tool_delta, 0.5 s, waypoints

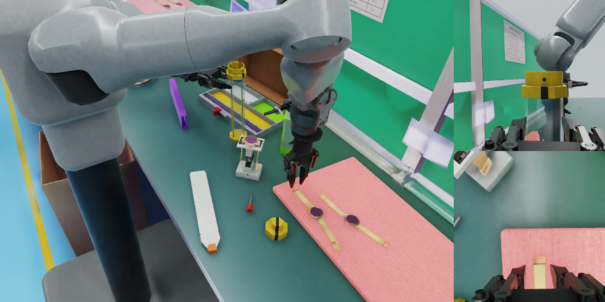R 194 744 723, 0 100 -1, 89 0 46, 31. L 23 556 937, 71 -11 -69, -69 4 -72, 45. Camera 793, 0 66 76, 100 0 0

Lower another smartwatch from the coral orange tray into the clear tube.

R500500500500500500499 L499510512505501495485
